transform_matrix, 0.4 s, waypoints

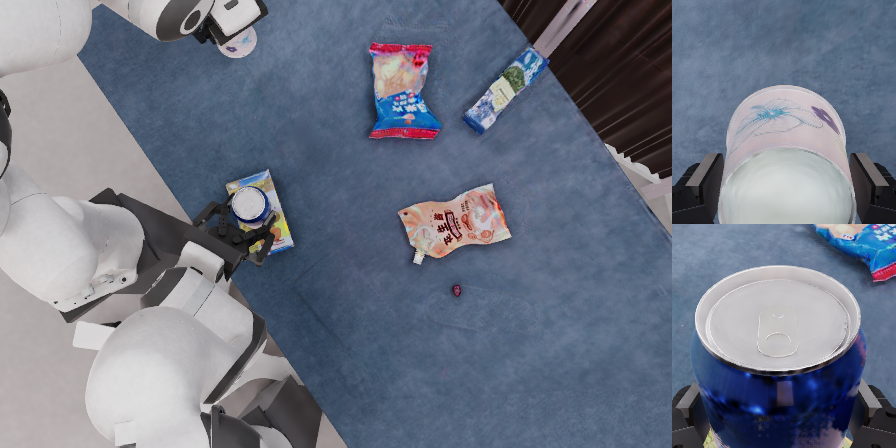R 265 124 99, 78 37 -50, 43 -90 0, 61. L 420 405 140, 0 0 -100, -100 0 0, 60. Camera 307 -93 1214, 5 10 -99, 81 -58 -1
right matrix: 0.450 0.431 0.782 0.265 0.219 -0.902 0.371 0.124 0.866 0.004 -0.501 0.099; gripper: 0.061
left matrix: -0.002 -1.000 -0.001 0.420 -1.000 0.002 0.000 0.405 0.000 0.001 -1.000 0.140; gripper: 0.060

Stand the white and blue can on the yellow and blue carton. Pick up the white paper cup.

right matrix: 0.452 0.432 0.781 0.264 0.219 -0.902 0.373 0.125 0.865 0.002 -0.502 0.089
left matrix: -0.002 -1.000 -0.003 0.420 -1.000 0.002 0.001 0.405 -0.001 0.003 -1.000 0.140
